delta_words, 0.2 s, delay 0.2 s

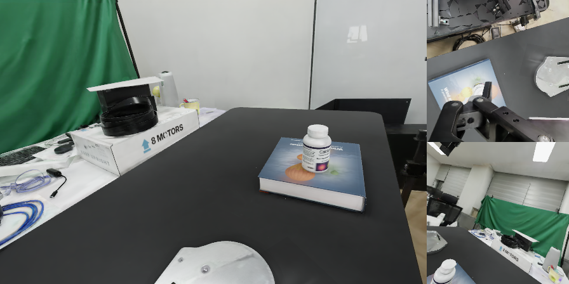R 277 -116 340, -8 95 -30, -74 -26 -62, 84. Camera 326, -5 40 91, 99 12 0

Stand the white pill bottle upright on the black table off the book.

R left 14 down 77 away 27 tipaway 7 ccw 1 tipright 2
